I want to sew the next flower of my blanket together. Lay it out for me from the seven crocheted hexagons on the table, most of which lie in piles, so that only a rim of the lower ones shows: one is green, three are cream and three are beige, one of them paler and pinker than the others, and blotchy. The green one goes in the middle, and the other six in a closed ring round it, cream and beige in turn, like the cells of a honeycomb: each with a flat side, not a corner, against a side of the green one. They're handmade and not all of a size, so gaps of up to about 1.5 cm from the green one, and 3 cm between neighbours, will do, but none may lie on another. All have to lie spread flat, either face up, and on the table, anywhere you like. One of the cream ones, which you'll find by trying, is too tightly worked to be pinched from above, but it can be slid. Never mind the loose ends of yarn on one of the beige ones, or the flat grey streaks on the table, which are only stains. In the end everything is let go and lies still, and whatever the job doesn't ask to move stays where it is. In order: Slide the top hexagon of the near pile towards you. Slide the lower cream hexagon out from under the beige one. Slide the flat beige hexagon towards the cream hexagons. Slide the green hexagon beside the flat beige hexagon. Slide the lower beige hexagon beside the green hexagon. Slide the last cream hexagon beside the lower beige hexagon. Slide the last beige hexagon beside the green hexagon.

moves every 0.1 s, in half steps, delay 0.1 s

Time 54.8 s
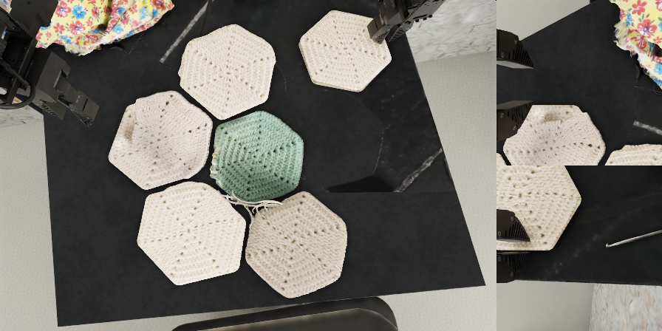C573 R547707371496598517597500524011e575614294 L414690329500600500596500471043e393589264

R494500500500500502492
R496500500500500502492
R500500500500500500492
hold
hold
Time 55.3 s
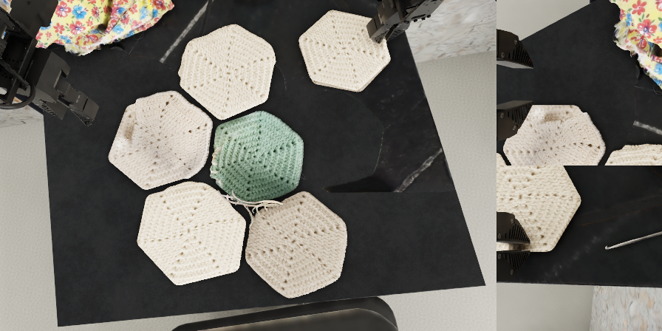C573 R546707371495598517597501524009e576614294 L414690329500600500596500471043e393589264

hold
hold
R505492474500502500492
R511486448500506500492
R516492431500508502492
R514500427500508502492
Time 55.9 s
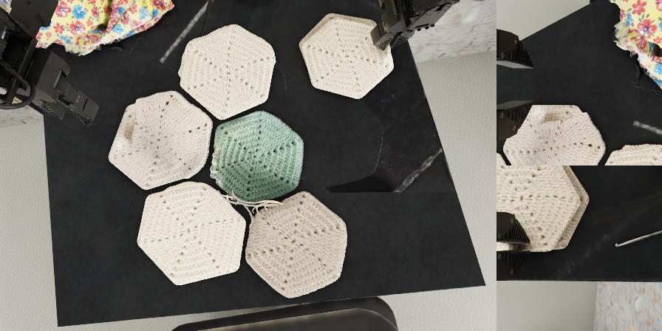C573 R548705365496598518598500520009e584615290 L414690329500600500596500471043e393589264

R512502423500508502492
R506502452
R506502452498504500492
R505500440500508500492
R510502424500510502492e555516449
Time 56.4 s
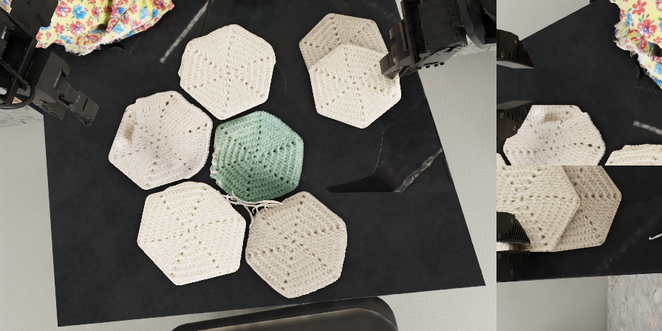C573 R550705350497598518599500514009e600619281 L414690329500600500596500471043e393589264

R507502450e534514466
R503502450498506502492
R499500438500510500492
R502502422500512500492
R501502450498506500492
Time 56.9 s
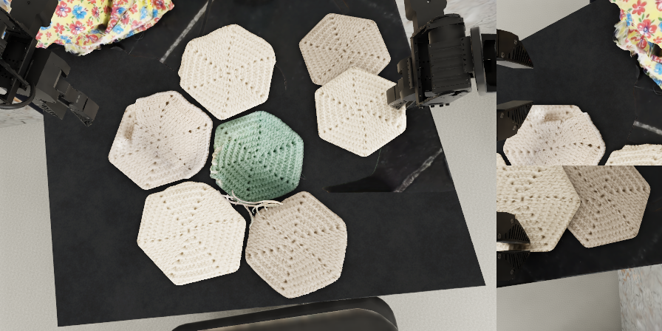C573 R552705335498598519600501505009e610620271 L414690329500600500596500471043e393589264

R498504452498508500492
R493502440500512500492
R490506421498512502492
R493506450498508502492
R492506458498508500492
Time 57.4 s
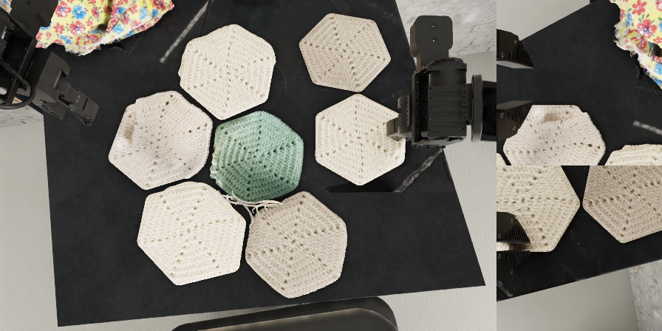C573 R551706322500598518600501496009e616620264 L414690329500600500596500471043e393589264

R490504457500510500492
R486506453500508500492
R492504464500508498492
R493504474
R495504480500504500492
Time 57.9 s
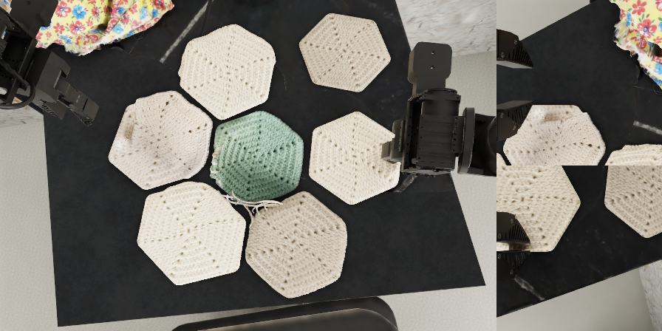C573 R548706312501598518599501487009e618620261 L414690329500600500596500471043e393589264

R499502488
R499502490
R497502490500504498492
R497502488
R493502486502502500492
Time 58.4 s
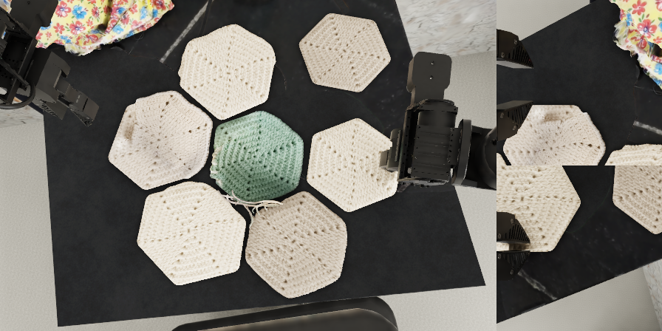C573 R547706309502598517599501484009e618621260 L414690329500600500596500471043e393589264

R495502490
R498502494
hold
hold
hold
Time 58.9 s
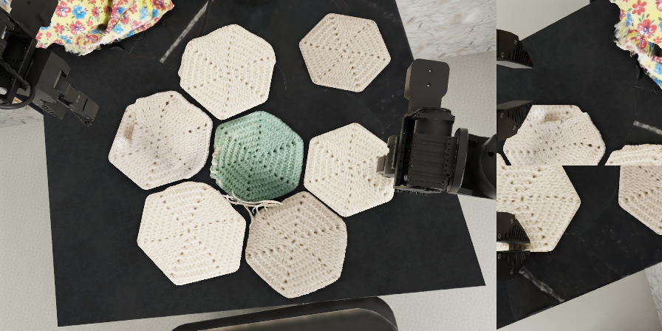C573 R546707307502598518599501483009e618621260 L414690329500600500596500471043e393589264

hold
hold
R500498500500502500535
R500498500500502500535
R499480516500496500529
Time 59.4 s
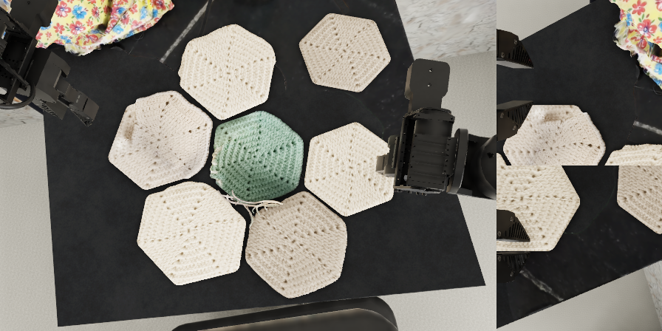C573 R546706307503598518598501483022e618621260 L414690329500600500596500471043e393589264

R498460534502494500512
R499460562506492502500
R498474572506488502500
R502480576506488500500
R498484576506488500500
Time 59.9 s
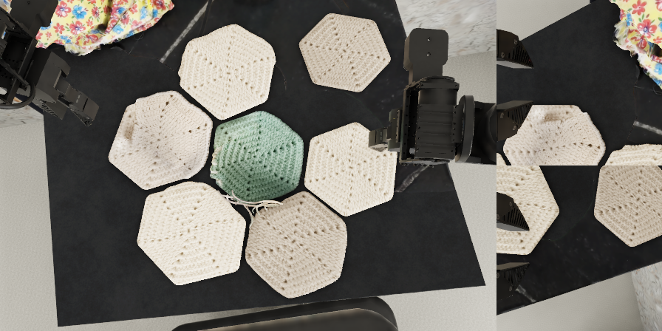C573 R547701318501598521600501492042e616620263 L414690329500600500596500471043e393589264

R498490578506488502500
R500492580506488500500
R504494582506488500500
R500496582506488500500
R502498582508490500500
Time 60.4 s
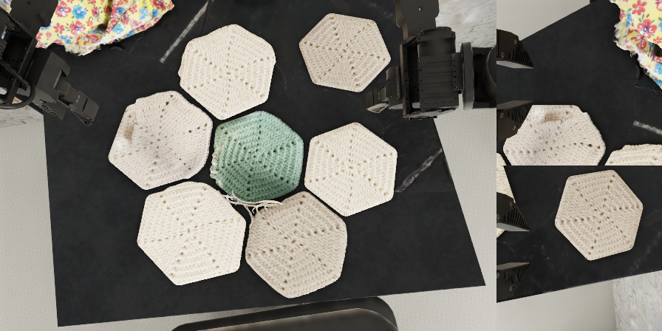C573 R546700336497597525600501505042e610620271 L414690329500600500596500471043e393589264

R500500580508488500500
R502504576506488500500
R502504576506488500500
R502508574506488500500
R503508566504490498500
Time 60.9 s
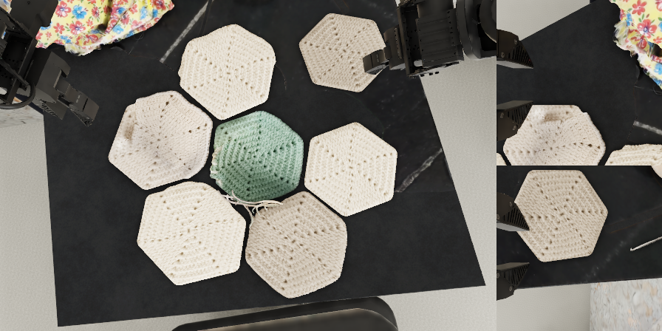C573 R546701355493595530598501517042e602620278 L414690329500600500596500471043e393589264

R501506554504492498500
R500504544504494500500
R502504532502496500500
R501504526502496500500e481506511
R501504524e484508509
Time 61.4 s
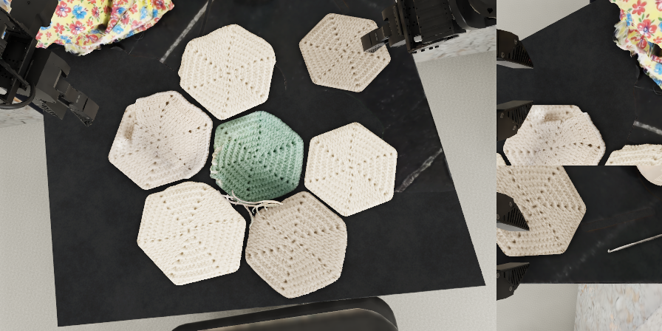C573 R546703366492594532597500524042e595620284 L414690329500600500596500471043e393589264

R499504520502498502500
R499502518
R501500516502498500500
R499502516
R501504516500498500500
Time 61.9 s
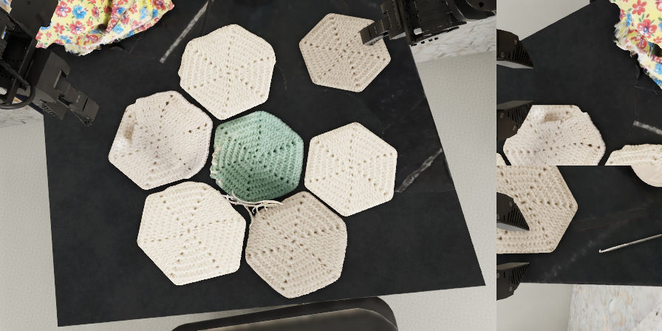C573 R546705370491594533596500527042e592620285 L414690329500600500596500471043e393589264

R499502512
R502498506
hold
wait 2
R502504502
R502510502
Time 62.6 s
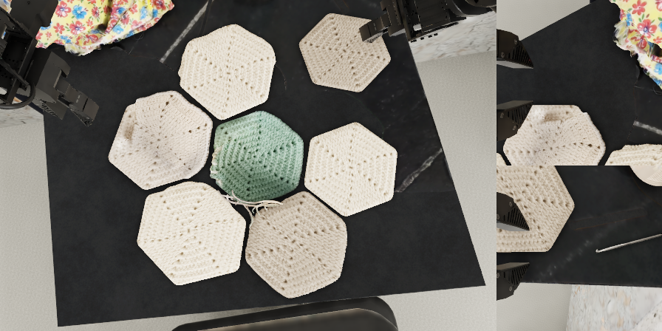C573 R546705372490594532596501528042e591620286 L414690329500600500596500471043e393589264

R502512500
R500514498
R500516500
R498510500500498500460
R500504500500500500460
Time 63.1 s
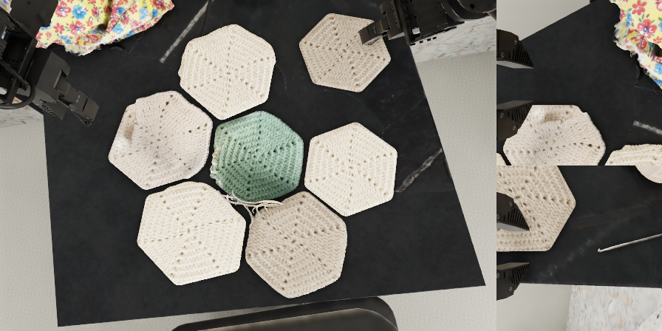C573 R546708372490594533596501528037e590621286 L414690329500600500596500471043e393589264

R500500500502500500467
R498500500500500500487
R500500500500500500492
R500500502500500500492
R500500502500500500492
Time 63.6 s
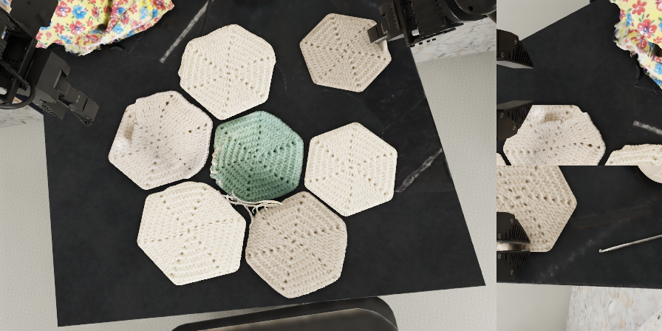C573 R546708372490594533596500528009e590621286 L414690329500600500596500471043e393589264

hold
hold
hold
hold
R493492482500508500492
R486482465500518500492
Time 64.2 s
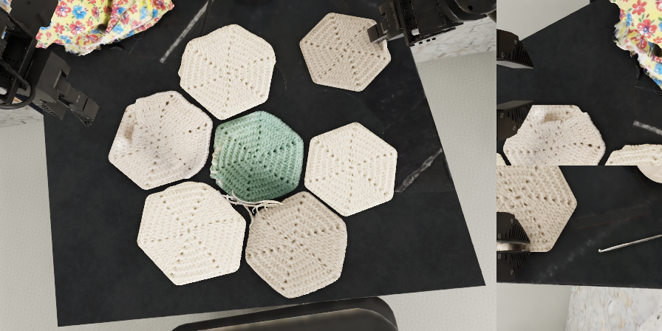C573 R546708372492594533596499527009e591622286 L414690329500600500596500471043e393589264

R469488444500524504492
R465496434500528504492
R473504447498518504492
R473504449498518502492
R475500449498526502492
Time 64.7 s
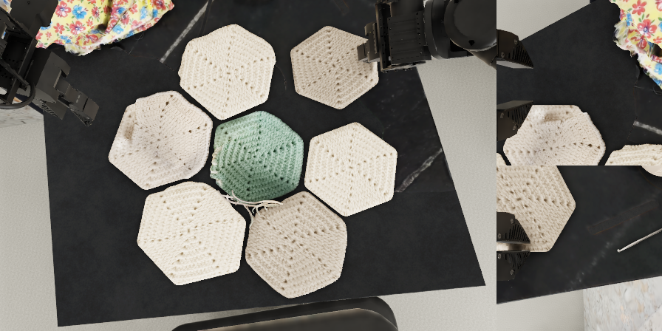C573 R541706360499594535600499507009e596627280 L414690329500600500596500471043e393589264

R469504448498518504492
R476502459498514502492
R480500463498514502492
R478502465498512504492
R481502471498510502492
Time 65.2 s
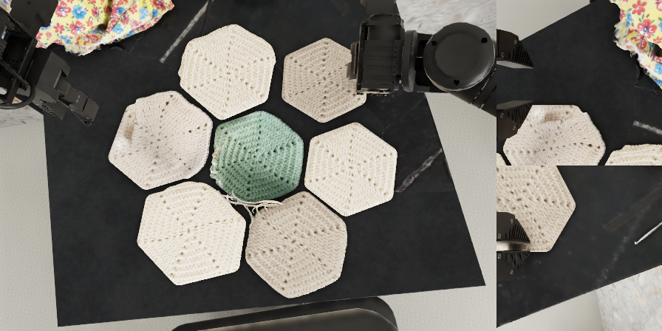C573 R536706351504594535600499491009e597632277 L414690329500600500596500471043e393589264

R485500477498510502492
R485500481498506502492
R487500483498506502492
R487500483500506502492
R487500483500506502492
